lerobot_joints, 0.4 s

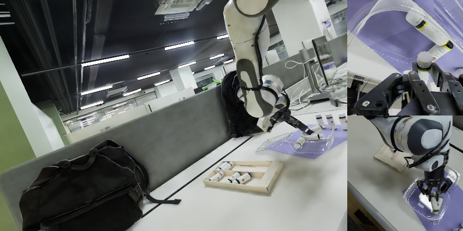R joints 29 48 -44 -121 4 140 123, 446 -243 64, -37 -43 -82, 69 -72 6, 23. Camera 75 582 391, 86 -51 -6, -49 -79 -38
{"j1.pos": 29.0, "j2.pos": 47.9, "j3.pos": -43.7, "j4.pos": -121.2, "j5.pos": 4.3, "j6.pos": 139.6, "j7.pos": 123.5, "grip.pos": 28}

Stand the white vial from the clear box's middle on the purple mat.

{"j1.pos": 21.6, "j2.pos": 45.8, "j3.pos": -40.0, "j4.pos": -111.8, "j5.pos": -11.8, "j6.pos": 127.2, "j7.pos": 83.5, "grip.pos": 0}
